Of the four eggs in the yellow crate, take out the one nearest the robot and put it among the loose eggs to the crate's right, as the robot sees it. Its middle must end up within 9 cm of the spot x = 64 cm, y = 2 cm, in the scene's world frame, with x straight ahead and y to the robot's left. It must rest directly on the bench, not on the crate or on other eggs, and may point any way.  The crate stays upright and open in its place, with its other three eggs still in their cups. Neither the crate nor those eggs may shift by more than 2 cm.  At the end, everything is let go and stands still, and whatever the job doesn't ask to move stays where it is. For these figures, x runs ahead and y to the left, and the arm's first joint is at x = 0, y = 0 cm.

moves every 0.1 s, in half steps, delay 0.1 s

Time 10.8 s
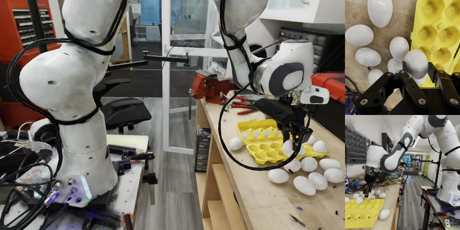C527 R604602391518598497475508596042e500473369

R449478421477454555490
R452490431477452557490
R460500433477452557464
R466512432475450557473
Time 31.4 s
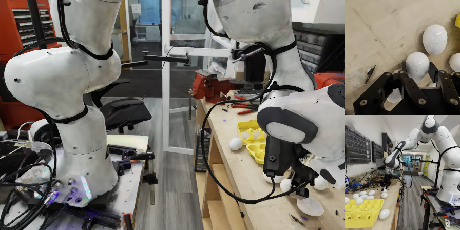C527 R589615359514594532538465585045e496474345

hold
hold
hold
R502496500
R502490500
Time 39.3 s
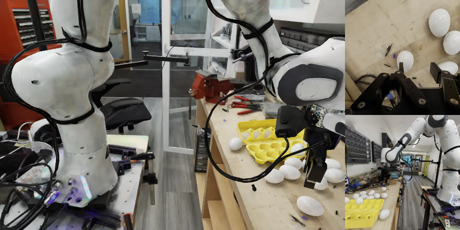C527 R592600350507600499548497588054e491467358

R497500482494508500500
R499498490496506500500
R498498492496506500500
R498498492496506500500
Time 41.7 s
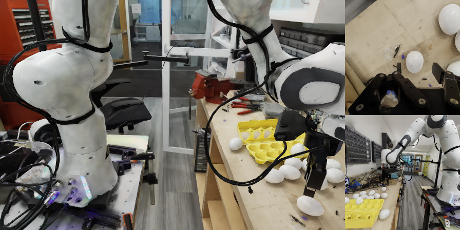C527 R591604346503600496553502585060e494469358

R526572500510500507500
R522564503510500505500
R522552505508500502500
R522542505508500500500
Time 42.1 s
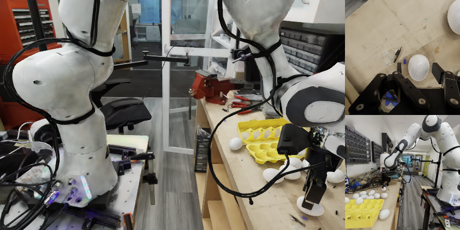C527 R591612345500600497554503584060e499474356

R522534503506500498500
R520526503506500498500
R520520503506500498500
R518516503
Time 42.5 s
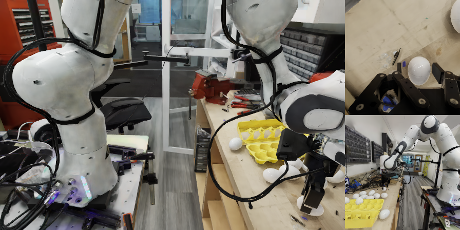C527 R591616345499600497554503584060e501476355

R518514503
R518514503
R518514503506500500460
R516514503506500500460
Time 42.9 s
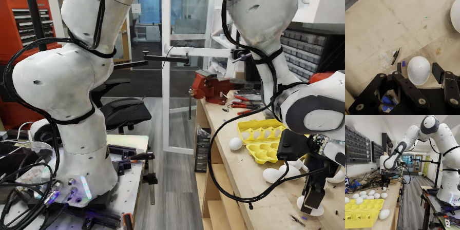C527 R592616345500600498554502584059e502476355

R510512501504500500460
R504506500502500500460
R500504502502500500460
R498504502502500502460
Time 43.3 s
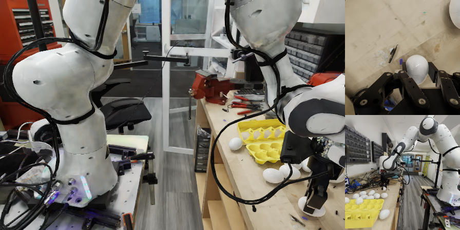C527 R594617345500600499554500584044e503477355

R498504502502500502460
R496504502
R496504502
R496504502
R496504504
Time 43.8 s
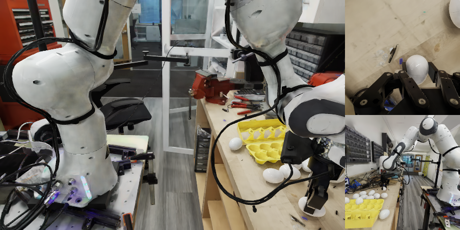C527 R594617345500600500554500584044e503478355

R496504504
R496504504
R496504504
R496504504
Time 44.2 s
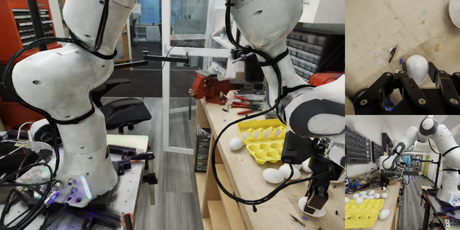C527 R594617345500600500554500584044e503478355

R496504504
R496504502
R496504502
R496504502
R496504502
R496504502
R496504502
R496504502
R496504502
R496498504
R496494504
R497480510500502498490
R499464516502504498490
R504454536509518491490
R509444551515532483490
R513446555519544477490
R511454555520550473490
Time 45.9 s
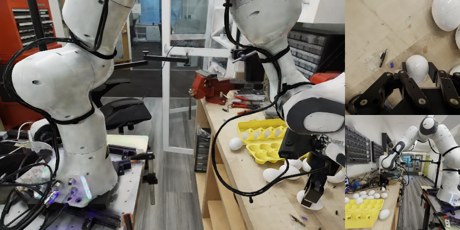C527 R597615353505600508563491577044e502477355

R505468546518548475490
R501480542515546477490
R500488532509536483490
R501494524505528486490
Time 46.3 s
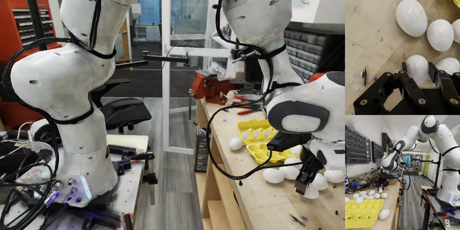C527 R599615360516597516575478563044e501476354

R505496516503518490490
R507500510500512492490
R510500505498508492490
R506504502498506494490
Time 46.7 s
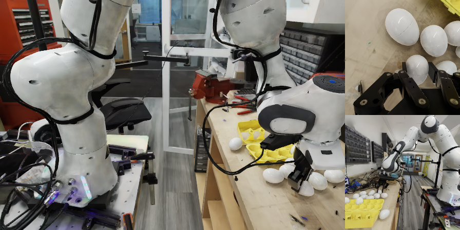C527 R599617363520597517578474557044e502476355

R504504502498506496490
R502506502498506496490
R502506502498506496490
R502506502498506496490
R502506500498506498490
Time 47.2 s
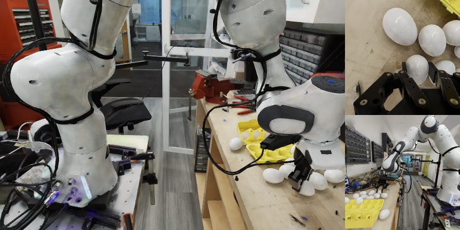C527 R599617364521596517578473556044e502477355

R500506500498506498490
R500506500498506498514
R500506500498506498509
R500506500498504498509
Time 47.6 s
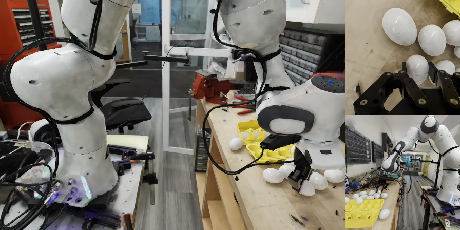C527 R599617364521596517578473556049e502477355

R502502500498504496500
R506492498496504496500
R506482500
R504482500
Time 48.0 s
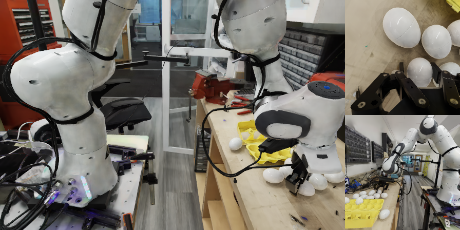C527 R599620364522596517579473554053e504478354

R500484496
R496486492
R494490492
R492496494
